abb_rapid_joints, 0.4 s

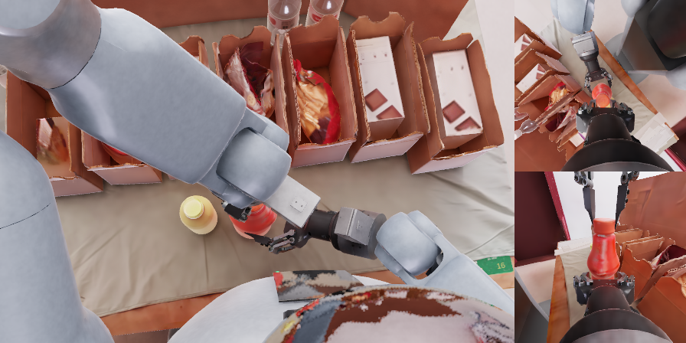R joints -80 61 -2 101 -6 -4 -32, 241 49 141, 27 80 -53, 95 -32 0, 85. L joints 119 86 -64 -127 -68 30 10, 242 52 284, 1 -1 -100, -81 59 -1, 42. Camera 111 47 1170, 19 -1 -98, -4 -100 0
T_ROB_R: MoveAbsJ [-79.6,61.0,-1.9,101.4,-5.5,-4.1,-32.3], vmax, fine, tool0;
T_ROB_R: g_MoveTo 85.2;
T_ROB_L: MoveAbsJ [118.7,85.7,-64.3,-127.4,-67.9,30.1,9.5], vmax, fine, tool0;
T_ROB_L: g_MoveTo 42.2;

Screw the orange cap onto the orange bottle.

T_ROB_R: g_MoveTo 68.0;
T_ROB_L: MoveAbsJ [118.8,86.3,-64.1,-127.2,-48.5,25.5,18.6], vmax, fine, tool0;
T_ROB_L: g_MoveTo 27.5;
